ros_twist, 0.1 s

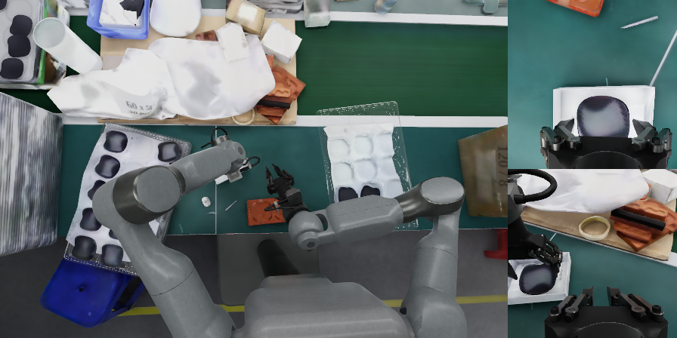R 404 38 107, 64 23 -73, 33 -94 0, 23. L 428 189 24, 0 0 -100, -38 92 0, 89. Camera 322 153 1128, 8 -6 -100, -5 -100 5

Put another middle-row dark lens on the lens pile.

right_twist: {linear: {x: 0.000, y: 0.000, z: 0.000}, angular: {x: 0.00, y: 0.00, z: 0.00}}
right_gripper: {position: 0.023}
left_twist: {linear: {x: -0.004, y: 0.002, z: -0.003}, angular: {x: 0.00, y: 0.02, z: 0.00}}
left_gripper: {position: 0.089}
